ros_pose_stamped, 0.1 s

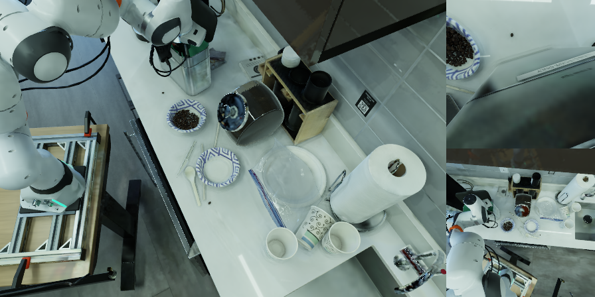R 444 453 86, -4 14 -99, -33 93 14, 60. Camera 544 -410 988, 3 46 -89, 100 -6 0
pose: {position: {x: 0.4438, y: 0.4533, z: 0.0859}, orientation: {x: 0.170, y: -0.983, z: -0.071, w: 0.007}}
gripper: {position: 0.0601}

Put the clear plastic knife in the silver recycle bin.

pose: {position: {x: 0.4454, y: 0.4544, z: 0.0874}, orientation: {x: 0.174, y: -0.982, z: -0.073, w: 0.007}}
gripper: {position: 0.0595}
